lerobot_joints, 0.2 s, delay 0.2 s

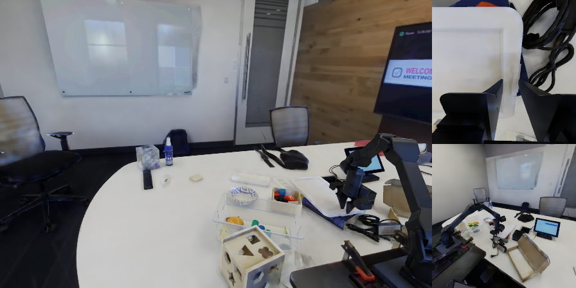R joints -27 147 100 -45 0 67, 398 -202 71, -2 2 -100, -100 7 2, 23. Camera -228 616 671, 89 -28 -35, -28 -96 4
{"j1.pos": -27.2, "j2.pos": 146.6, "j3.pos": 100.3, "j4.pos": -45.2, "j5.pos": -0.3, "j6.pos": 66.9, "grip.pos": 27}

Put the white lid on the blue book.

{"j1.pos": -27.4, "j2.pos": 146.1, "j3.pos": 100.3, "j4.pos": -45.5, "j5.pos": -0.7, "j6.pos": 66.6, "grip.pos": 44}
